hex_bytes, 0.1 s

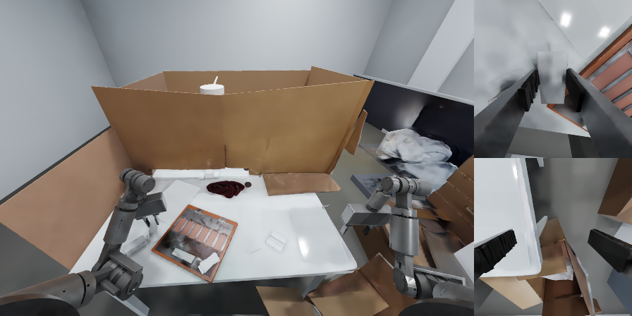R 538 708 409, -2 100 -1, 100 2 -2, 96. L -403 699 449, 0 100 0, 95 0 31, 33. Base. Camera 767, 0 58 82, 100 0 0

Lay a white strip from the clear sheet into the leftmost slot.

80080080080080080000D8258FD83A7FB8059ADBA7800800804
